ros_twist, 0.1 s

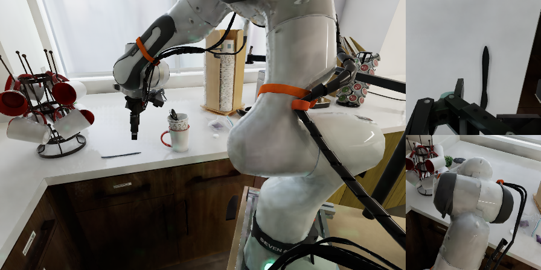R 564 -273 398, 14 9 -99, -55 84 0, 88. Camera 65 347 802, 28 -83 -48, -95 -31 0

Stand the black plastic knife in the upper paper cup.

twist: {linear: {x: 0.000, y: 0.000, z: 0.000}, angular: {x: 0.00, y: 0.00, z: 0.00}}
gripper: {position: 0.088}
